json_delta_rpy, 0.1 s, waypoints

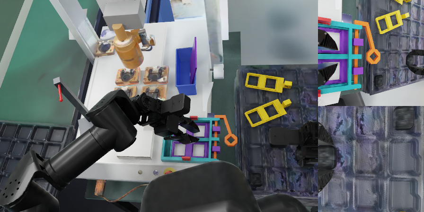R 252 -357 -22, 8 0 -100, 94 -34 7, 42. L 389 -59 61, -21 -56 -80, -93 36 0, 23. Camera -1 -9 967, 50 3 -86, -25 -95 -18

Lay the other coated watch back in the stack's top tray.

{"right": {"position": {"x": -0.3, "y": 0.0, "z": -18.1}, "rotation": {"roll": 0.4, "pitch": 0.3, "yaw": 0.0}, "grip": 0.00}, "left": {"position": {"x": -5.4, "y": -16.2, "z": -21.5}, "rotation": {"roll": -0.3, "pitch": 0.1, "yaw": 0.0}, "grip": 0.24}}
